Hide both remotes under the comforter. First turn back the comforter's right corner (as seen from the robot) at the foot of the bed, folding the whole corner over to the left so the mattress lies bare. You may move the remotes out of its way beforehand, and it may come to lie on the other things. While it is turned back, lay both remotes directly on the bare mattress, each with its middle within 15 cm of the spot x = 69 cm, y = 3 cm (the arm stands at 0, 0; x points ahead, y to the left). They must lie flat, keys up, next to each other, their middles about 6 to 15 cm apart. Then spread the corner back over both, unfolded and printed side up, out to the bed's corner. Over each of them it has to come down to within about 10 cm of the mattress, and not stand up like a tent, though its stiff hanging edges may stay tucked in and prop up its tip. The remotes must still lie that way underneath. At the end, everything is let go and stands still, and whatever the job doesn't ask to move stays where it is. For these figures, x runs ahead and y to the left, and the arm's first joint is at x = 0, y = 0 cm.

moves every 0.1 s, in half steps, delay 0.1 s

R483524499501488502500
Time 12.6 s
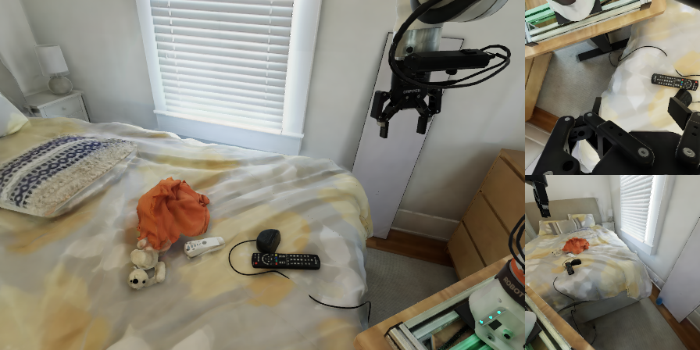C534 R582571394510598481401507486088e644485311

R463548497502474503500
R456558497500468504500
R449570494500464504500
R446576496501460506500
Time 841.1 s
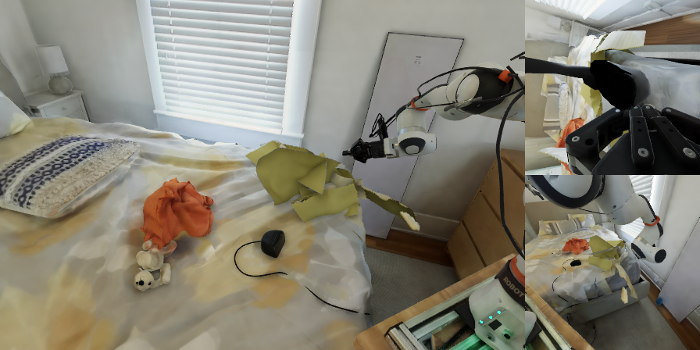C534 R596654524416537538543590507000e646549411

R499522522497494507500
R500514519497494507500
R502512518497492507500
R501510513499492506500
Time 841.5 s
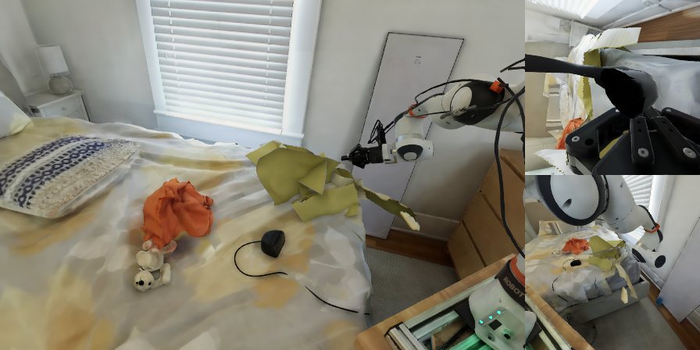C534 R596660524415536537541591504000e646556412

R501510513499492506500
R500510512499494506500
R500510512499494506500
R500508512499494506500
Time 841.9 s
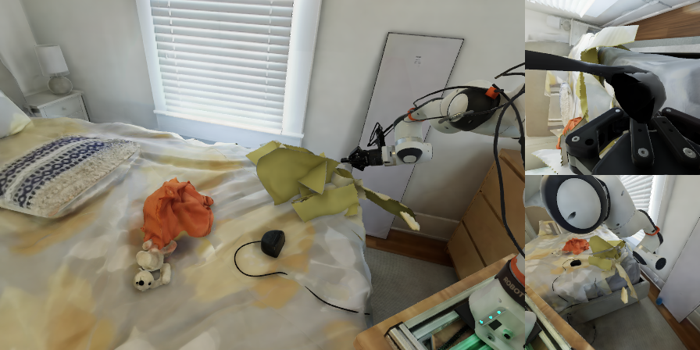C534 R596663525414536536540592503000e646560412

R500502512499494506500
R500496512500494504500
R500492512502494503500
R502488511502492503500
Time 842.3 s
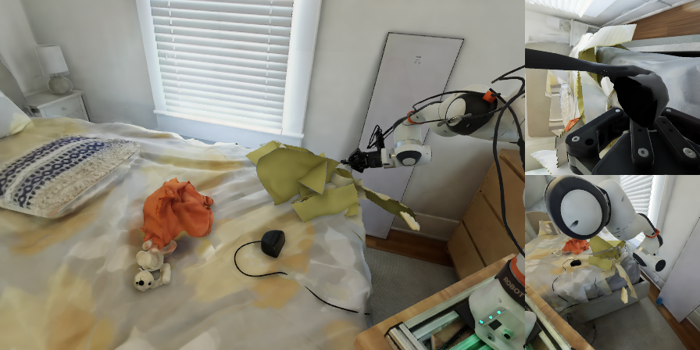C534 R596665525414535536539592502000e646563412

R501488509502492503500
R501488509501494502500
R501490509
R500494507
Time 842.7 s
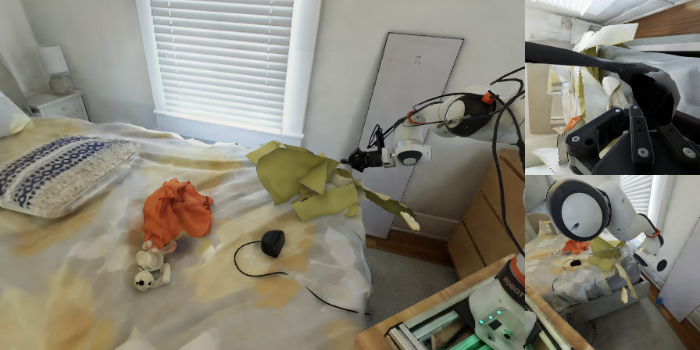C534 R596664525413534535538593503000e646564412

R499496506
hold
hold
R497502499
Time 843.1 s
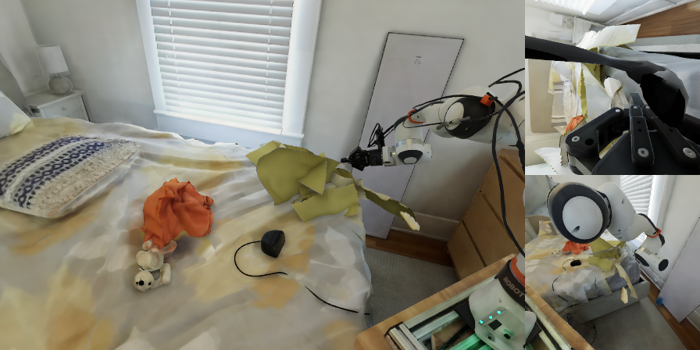C534 R597663526412534534537593504000e646565412

hold
hold
hold
hold
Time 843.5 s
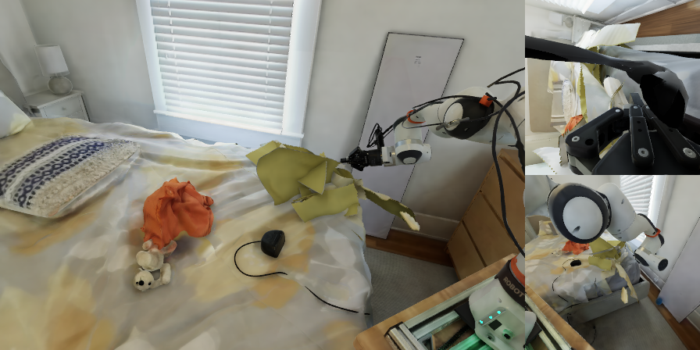C534 R596664526412534533538593504000e646565412

hold
R486504490497500502514
R470508479493500504514
R457512468492500505525
R447516460490500506515
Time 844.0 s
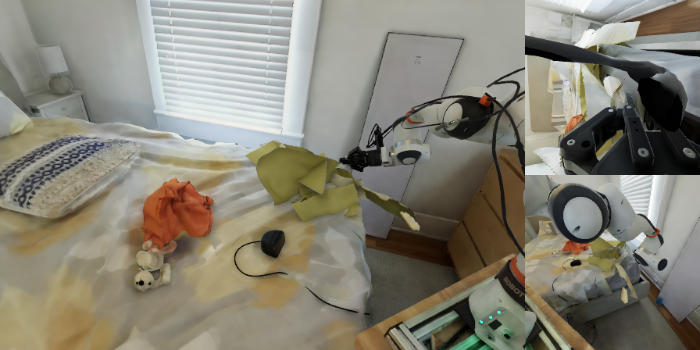C534 R594665525412535533537593502014e645565412

R459510469494500506514
R464506473494502506519
R470502479494504506515
R473502479494504506511
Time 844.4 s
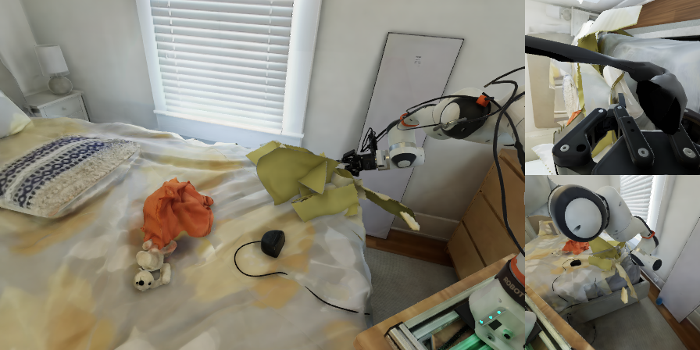C534 R588667520411534529536593500037e643565412

R479498485496506505500
R480498487496506505514
R483496487496506505514
R483496487497506502511
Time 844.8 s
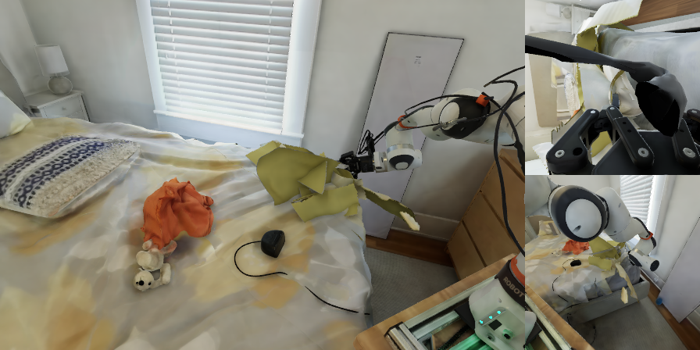C534 R585669518410533528534594498052e643565412

R483496487497506502500
R480496487497506502500
R480496487497506502500
R485494491497506502500
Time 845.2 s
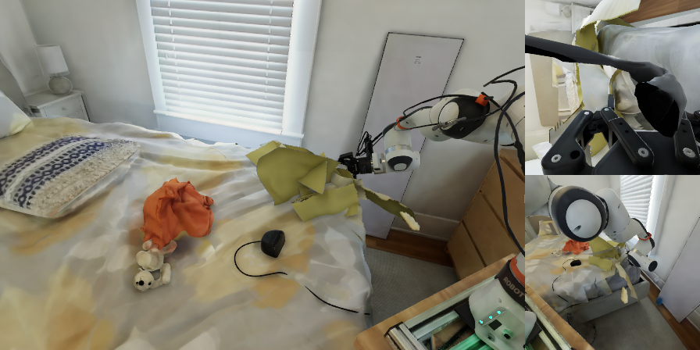C534 R583669516409533527533594496058e642565412

R491492494498506501500
R496492498498506501500
R497490499498508501500
R497490499498508501500
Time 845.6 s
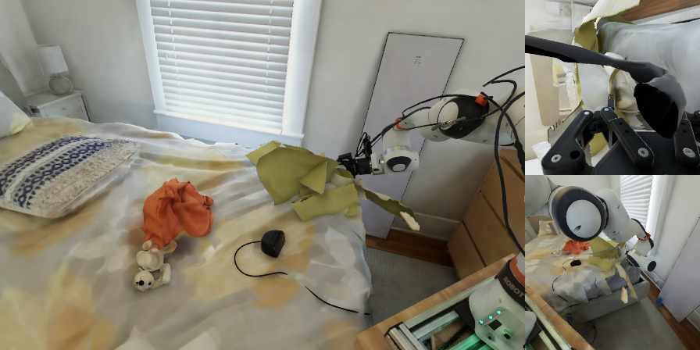C534 R581670516409533526533594496058e642565412

R497490499500506500500
R498492497
R500492496
R501494497
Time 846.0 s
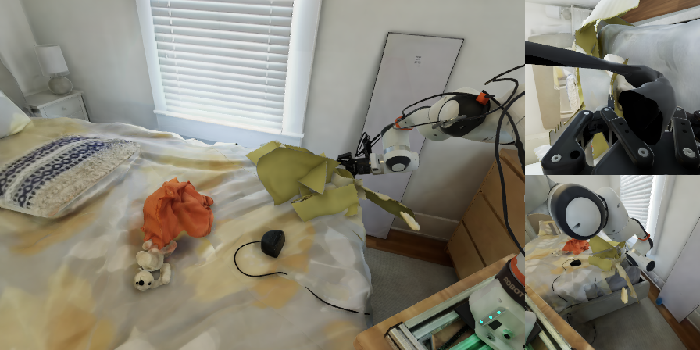C534 R581669516410533528532594494058e641564412

R501496497
hold
hold
hold
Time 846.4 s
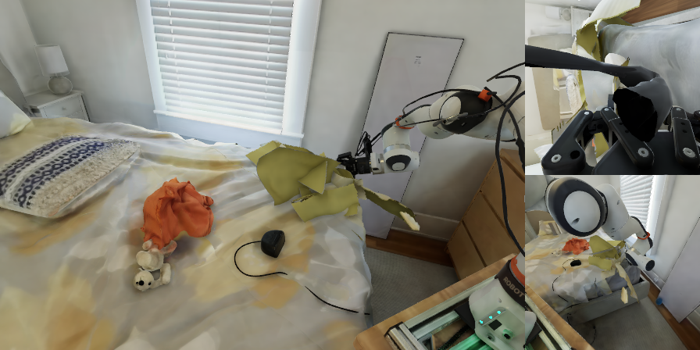C534 R581668515410533529533594494058e641562412

hold
hold
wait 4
R492506510492502505494
R486508518482504509494
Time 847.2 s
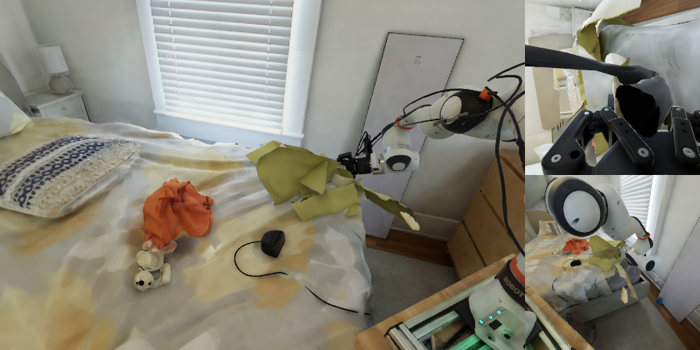C534 R581668515410533529533594494057e642562412

R478512525472506513491
R474516533468506513495
R470520531468504513491
R465522527468502513495
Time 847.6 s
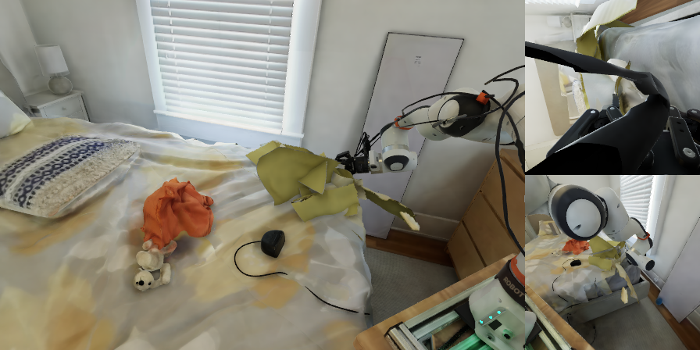C534 R579668518410531530527595483046e641565412

R466520514476498508500
R471518502486496504500
R475514494491494501500
R478510490493494500500
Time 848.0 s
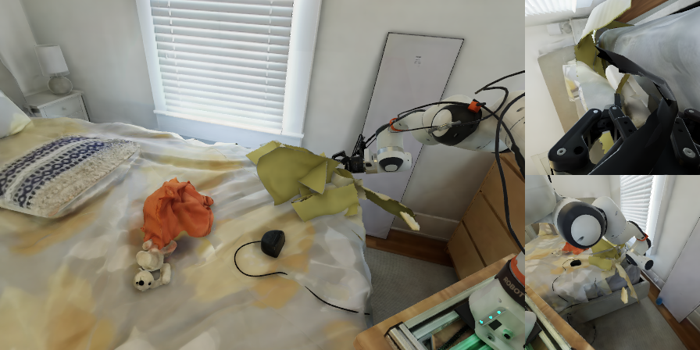C534 R575670520409530529522594473042e639570412

R478508488496494500500
R476508484496494500500
R472508482496494500500
R470510479494496499500
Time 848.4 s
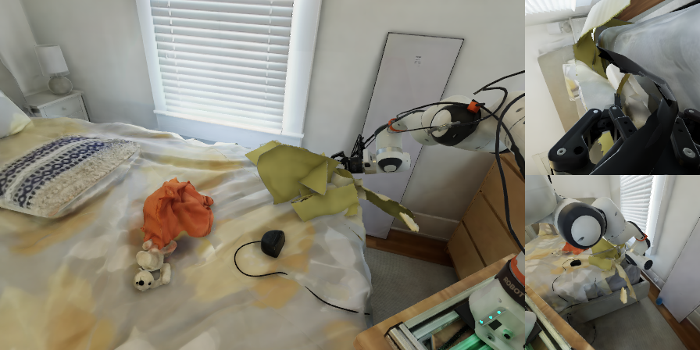C534 R574670520409530529522594473042e638570412

R469508477494496499500
R471508476496496498500
R472504478
R475502478
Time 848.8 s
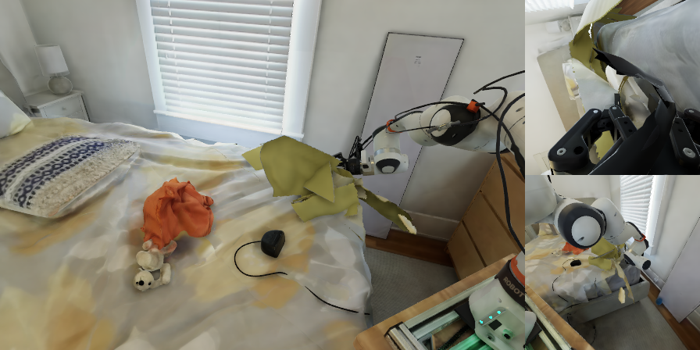C534 R571671518409530528522593472042e638570412

R478500481
R482500483
R483500485
R484500486
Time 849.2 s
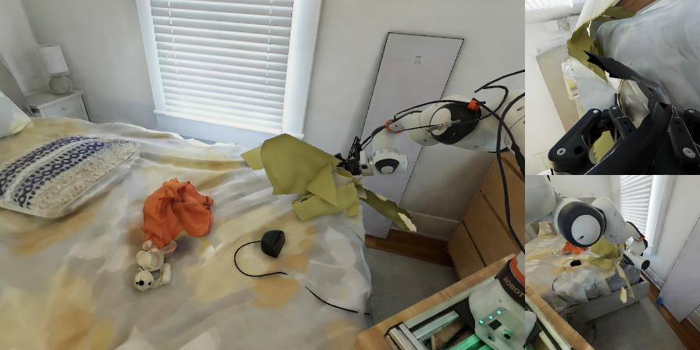C534 R570671517409530528522593472042e637570412

R484500486
R485500488
R486498490
R487498491
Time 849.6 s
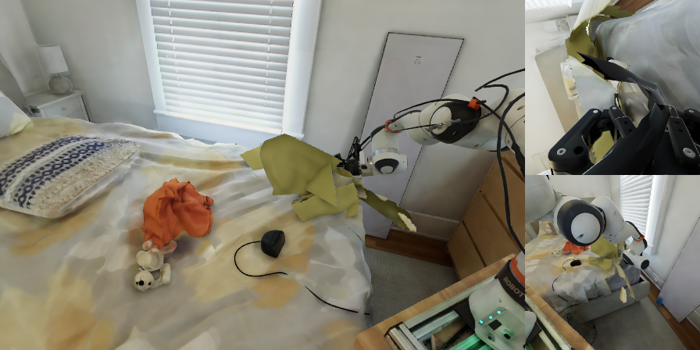C534 R570671516409531527523593471042e637569412

R490498492
R490500492
R491500494
R492500495
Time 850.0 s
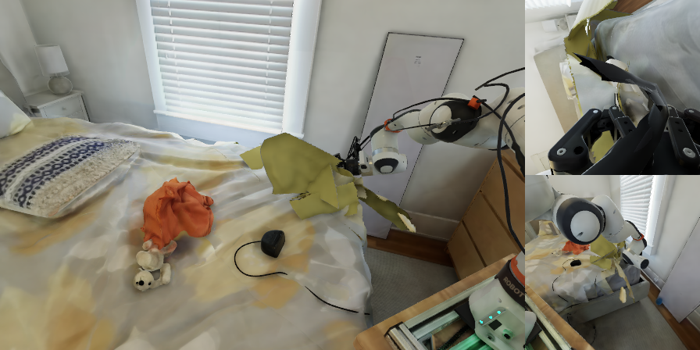C534 R569671516409531527523593471042e637568412

R493500497
R496500498
hold
hold
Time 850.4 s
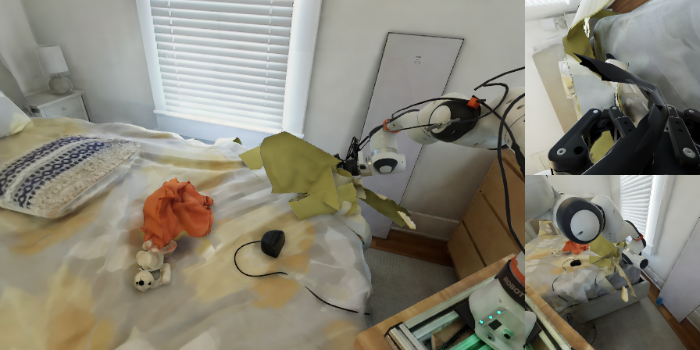C534 R568671515409532526524593471042e636568412

R502496503
R502496503
R502496503
R502498503
R502498503
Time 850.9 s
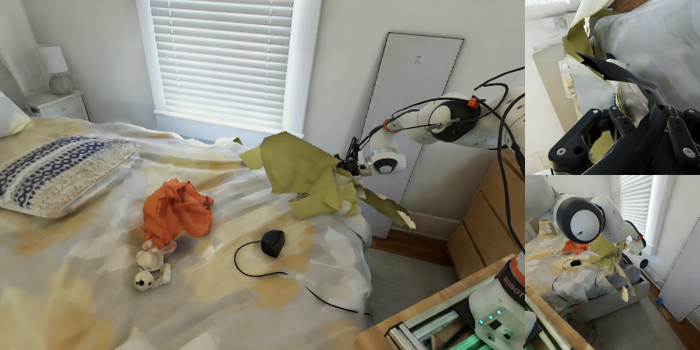C534 R568671515409531526524593471042e636568412

R502498503
R502498503
R500498500497502502500
R496498498493502504500
R492498495490504504500
R489498493489504505500
